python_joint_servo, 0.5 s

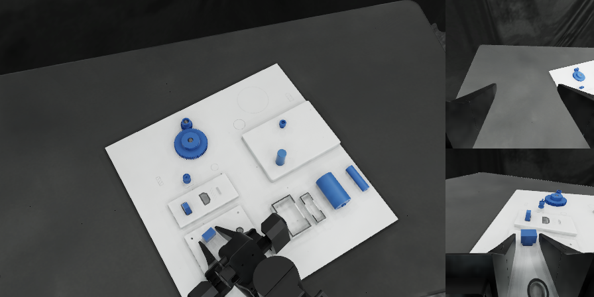R joints 29 107 20 64 1 0, 344 -60 35, 81 44 -38, 48 -88 0, 32. L joints 0 70 74 -44 1 0, 354 252 291, 78 -1 -63, -1 -100 0, 86. Camera 156 -34 759, 43 -11 -90, -26 -97 -1
right.servo_j([0.510, 1.863, 0.354, 1.121, 0.012, 0.006])
right.gripper.move(0.032)
left.servo_j([0.003, 1.217, 1.300, -0.766, 0.010, 0.008])
left.gripper.move(0.086)

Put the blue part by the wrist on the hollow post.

right.servo_j([0.512, 1.531, 0.360, 0.780, 0.014, 0.006])
